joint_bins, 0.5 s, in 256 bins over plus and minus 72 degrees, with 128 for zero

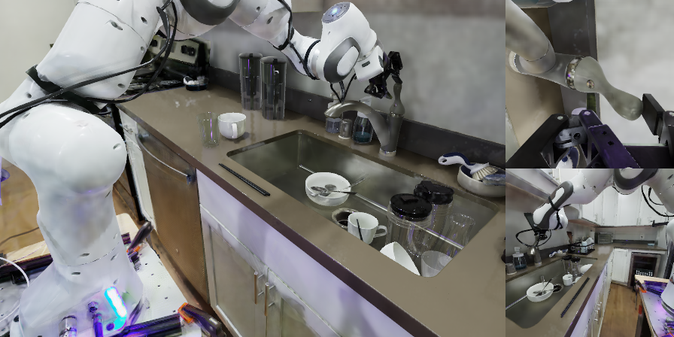R joints 18 42 -23 -83 19 173 89, 895 -23 232, 77 -12 -63, 62 -9 78, 49. Camera -17 -506 467, 53 70 -48, 79 -61 -1

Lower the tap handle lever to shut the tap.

128 126 129 123 128 131 127 140
